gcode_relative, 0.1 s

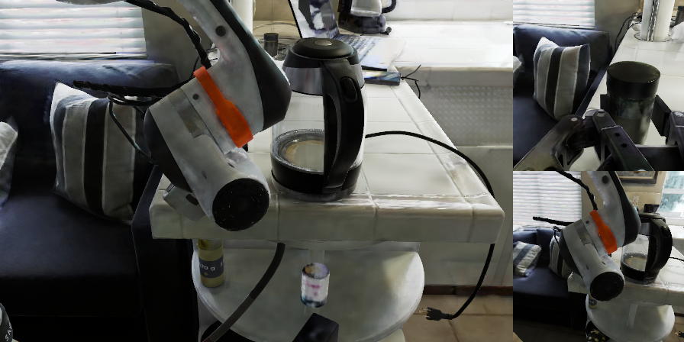R 454 -54 386, 73 66 -19, 67 -74 -1, 43. Camera -187 -509 753, 77 41 -49, 47 -88 0

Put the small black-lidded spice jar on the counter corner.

G91 G1 X0.0 Y-0.4 Z-2.0 A0.0 B0.0 C0.0 S3.0
